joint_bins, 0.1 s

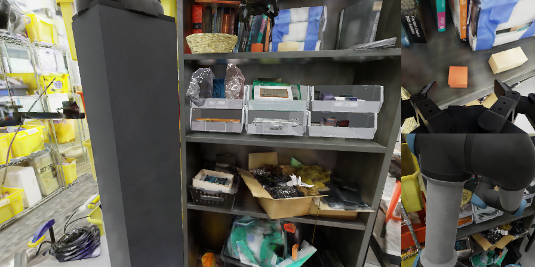R joints -195 -71 130 -183 -74 -24, 592 47 90, 59 12 -80, 22 -97 2, 85. Camera -192 -392 -101, 69 67 -28, 70 -71 0

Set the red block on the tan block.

128 128 128 129 128 128 255
